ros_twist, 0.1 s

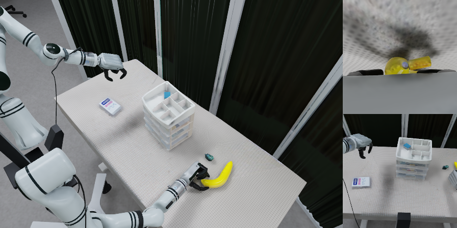R 467 -395 28, 42 -59 -69, 79 62 -5, 49, tips -19 89 123, -34 129 143, -33 83 87, -45 85 69, -60 79 59. L 432 218 247, 0 -1 -100, 94 -34 0, 36, tips -11 93 120, 6 124 147, 14 81 85, 30 85 76, 47 83 69. Camera 79 -583 967, 43 48 -76, 75 -67 0

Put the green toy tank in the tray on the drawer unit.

right_twist: {linear: {x: 0.041, y: 0.039, z: 0.079}, angular: {x: 0.59, y: 0.22, z: -0.40}}
right_gripper: {position: 0.058}
right_thumb: {thumb_x: -0.004, thumb_y: -0.009, thumb_z: 0.011}
right_index: {index_x: 0.000, index_y: 0.000, index_z: 0.000}
right_middle: {middle_x: 0.000, middle_y: 0.000, middle_z: 0.000}
right_ring: {ring_x: 0.000, ring_y: 0.000, ring_z: 0.000}
right_little: {little_x: 0.000, little_y: 0.000, little_z: 0.000}
left_twist: {linear: {x: 0.000, y: 0.000, z: 0.000}, angular: {x: 0.00, y: 0.00, z: 0.00}}
left_gripper: {position: 0.041}
left_thumb: {thumb_x: 0.000, thumb_y: 0.000, thumb_z: 0.000}
left_index: {index_x: 0.000, index_y: 0.000, index_z: 0.000}
left_middle: {middle_x: 0.000, middle_y: 0.000, middle_z: 0.000}
left_ring: {ring_x: 0.000, ring_y: 0.000, ring_z: 0.000}
left_little: {little_x: 0.000, little_y: 0.000, little_z: 0.000}
